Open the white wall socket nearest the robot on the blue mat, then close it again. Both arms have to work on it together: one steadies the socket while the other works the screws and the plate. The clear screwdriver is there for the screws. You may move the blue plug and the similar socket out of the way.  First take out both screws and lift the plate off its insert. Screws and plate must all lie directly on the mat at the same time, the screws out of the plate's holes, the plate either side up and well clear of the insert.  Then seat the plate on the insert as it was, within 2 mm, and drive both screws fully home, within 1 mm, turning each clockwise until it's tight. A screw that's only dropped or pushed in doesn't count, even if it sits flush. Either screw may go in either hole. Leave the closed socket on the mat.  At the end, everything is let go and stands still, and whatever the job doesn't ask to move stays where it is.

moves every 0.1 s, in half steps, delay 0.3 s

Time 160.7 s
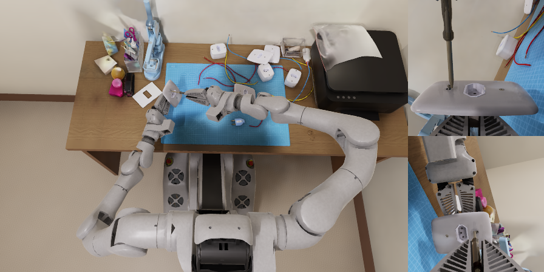C571 R487770392419545538463411526012e622704311 L465791408528504596544588484012e407748258

R498492504508496497490 L499504497
R498492504 L501502498
R500492504494506504490
R500492504485510508490 L501504498
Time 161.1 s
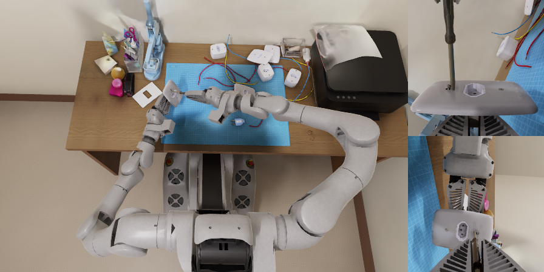C571 R487770392419545537453412505012e622702312 L466791408528504596544588484012e407748258

R499492506471518515490 L501504498
R499492506462524519490 L501504498
R499494506461526521490
R499494506459526520490
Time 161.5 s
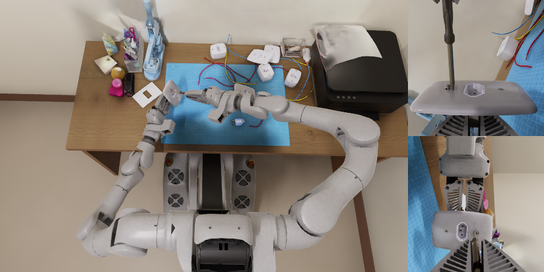C571 R487769392419545537457411515012e622702312 L466791408528504596544588484012e407748258

R502496505459526520490
R502496505459526520490
R502496505468520516490
R502498505477514511490
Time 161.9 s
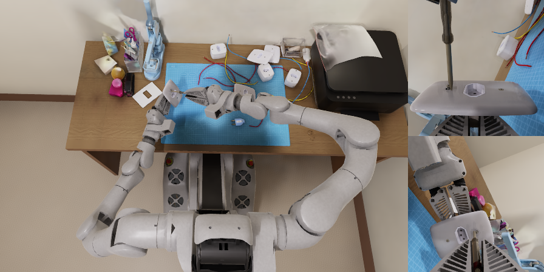C571 R487769392419544538473414544012e622705311 L466791408528504596544588484012e407748257

R501496503488508506490
R501496503
R501496503
R500496504
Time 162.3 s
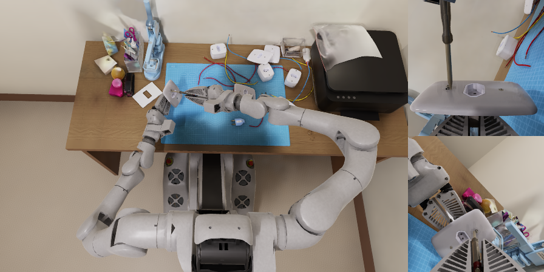C571 R487769392419544539491425565012e623707310 L466791408528504596544588484012e407748257

R500496504
R501494503
R501496503
R501496503
R501496503
R501498503
hold
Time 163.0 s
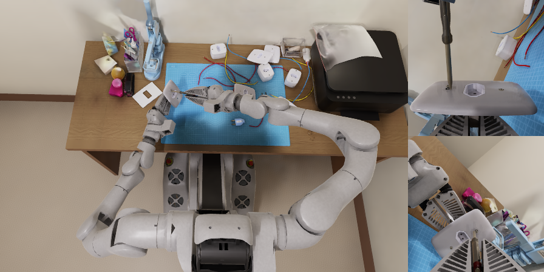C571 R487769392420544539492426567012e623707310 L466791408528504596544589484012e407748257

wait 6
R508498497488508506490 L497500501
R515498492477514511490
R516506490469520514490
R513512491461524517490 L496500500
R509520491451528523490 L496500500503500499490
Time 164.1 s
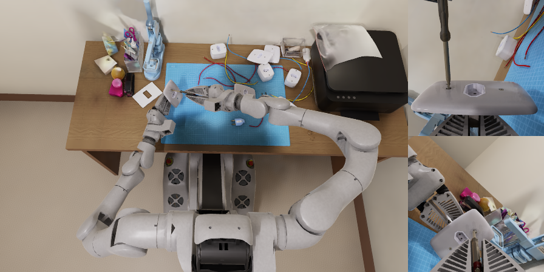C571 R488767392420544540497430571012e623707309 L466791408528504596544589484012e407748257

R508524493443534526490 L496500500
R509530491440536527490
R507528490440536527490 L502496501
R509530491440536527490 L500496500503504499490
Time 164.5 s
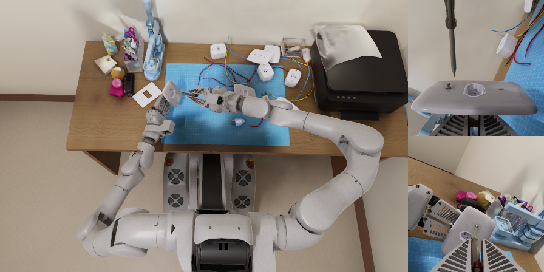C571 R490768391421545542522457588012e625709307 L465792408527504596544589484012e407748257

R507528490440536529490 L500496500
R509528491440536529490
R511528492440538527490 L497496501
R510528494441538530490 L497496501
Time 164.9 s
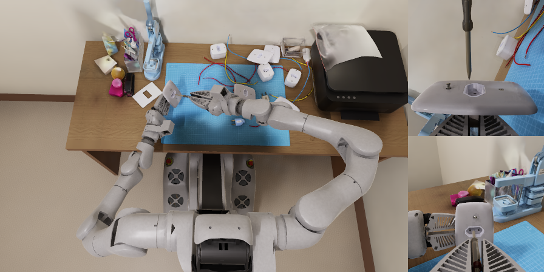C571 R491772390423547543551505586012e625712305 L465792408528503596543589484012e407748258

R506526492441538530490
R509526495444540529490 L495498502
R509524495444538529490 L495498502503502499490
R505524494450534525490
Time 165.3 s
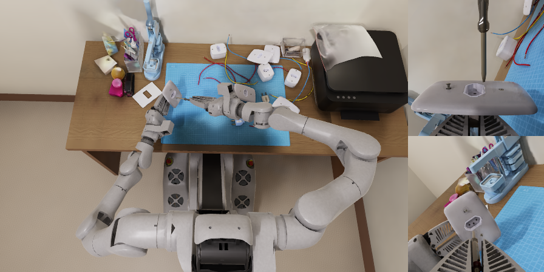C571 R492776390424549543565551556012e625716303 L465792408529503596543589484012e407748258

R505520498458530522490
R500516496466524519490 L500502500
R500516496471522515490
R497514496476518513490 L498500499
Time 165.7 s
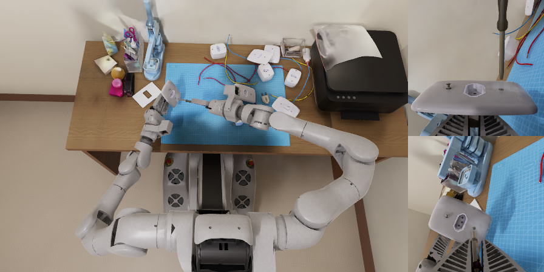C571 R494780390426551544561578512012e625720301 L464791408530502595544589485012e407748259

R495512496481514511490
R495508496503500499490
R495502496521488488490
R495502493525482485490
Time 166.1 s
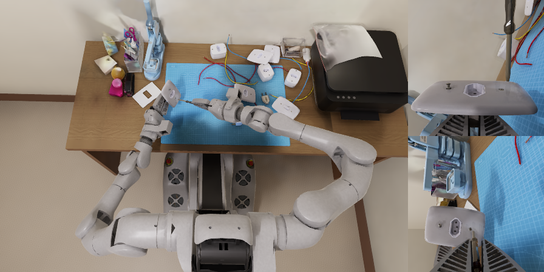C571 R494782390427552545552584487012e625722300 L464791408530502595543589485012e406747259

R492498494527482486490
R495498496521486488490
R495500493515488492490
R495500496509492495490
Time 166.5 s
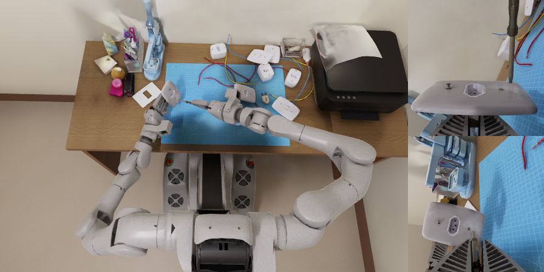C571 R494783390428551546559581501012e625722300 L464791408530502595544589485012e406747259

R497502496
R497502496
R496502494
R496502494
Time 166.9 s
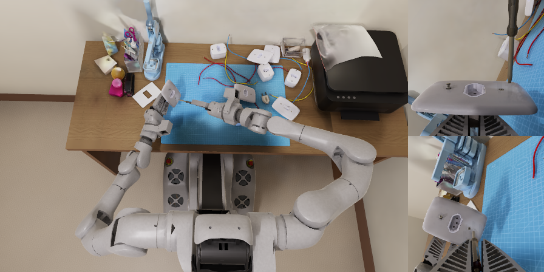C571 R494782390428551547562578512012e625722300 L464791408530501595544589485012e406747259

R497502496
hold
hold
hold
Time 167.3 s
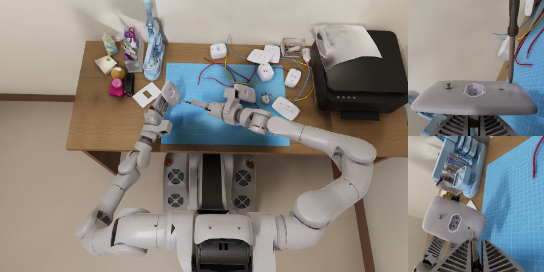C571 R494782389428551547562577513012e625721300 L464791408530501595544589485012e406747259

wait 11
L501504498
L504506497
L507506495
L510508494
L510508494
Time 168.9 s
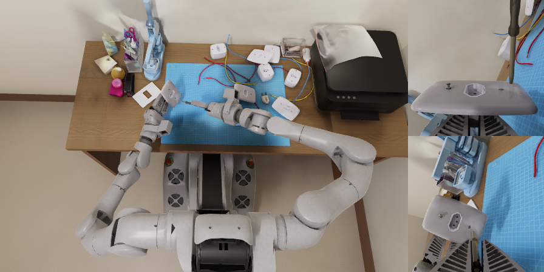C571 R493783389427551546562577513012e625721300 L464791408530501595544589485012e406747259

L507508495
L504506495
L504504497
L503502499
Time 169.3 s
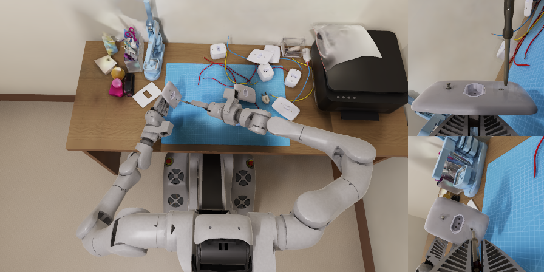C571 R493783389427551546562577513012e625721300 L465792407530501595544589485012e407748258

hold
L504502500
hold
hold
hold
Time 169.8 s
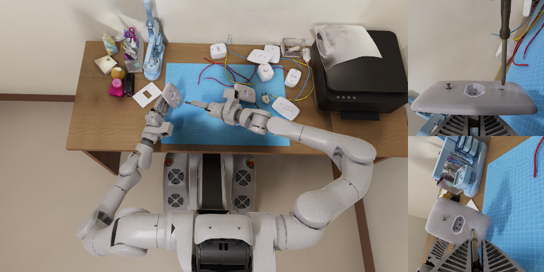C571 R493783389427551546562577513012e625721300 L465793407530501595544589485012e407748258

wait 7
L500498500
hold
L501500498
hold
hold
hold
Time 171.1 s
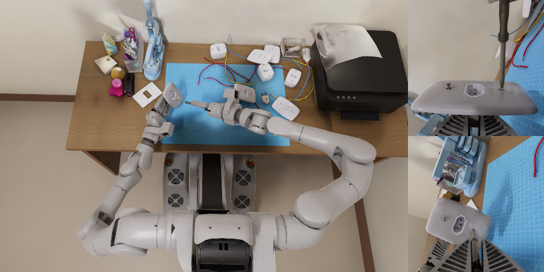C571 R493783389427551546562577513012e625721300 L466793407530501595544589485012e407748258

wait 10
L500498500
L502498501
hold
L503500499
hold
hold
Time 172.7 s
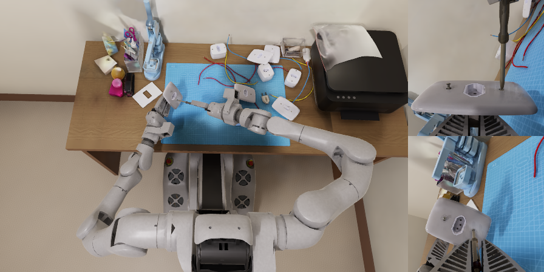C571 R493783389427551546562577513012e625721300 L466792406530501595544589485012e407748258

hold
hold
hold
hold
hold
hold
hold
hold
L501500498
L501500498
L500500500
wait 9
L502498501
hold
R500498500509496495490
R500498500517492493490
R498498499523486489490
R500498500527484486490
R500498500529484485490
R500498500529482485490
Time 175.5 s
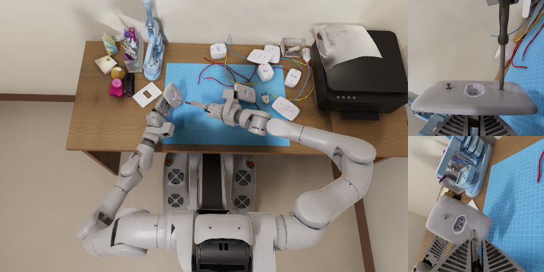C571 R493783389427550547565573522012e625721300 L466793406530502595544589485012e407748258

R501498498526484488490
R501498498523486489490
R501498498520488490490
R501498498518490491490
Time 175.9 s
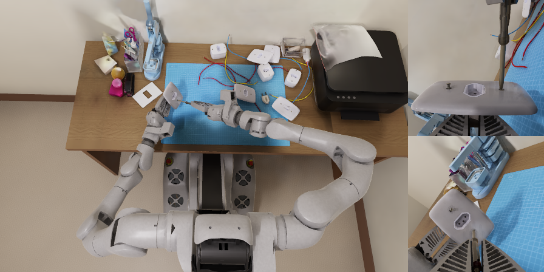C571 R493783389426548548567559545012e625721300 L466793406530502595544589485012e407748258

R501498498515490492490
R501498498515490492490
R501500498514492494490
R501500498512494494490
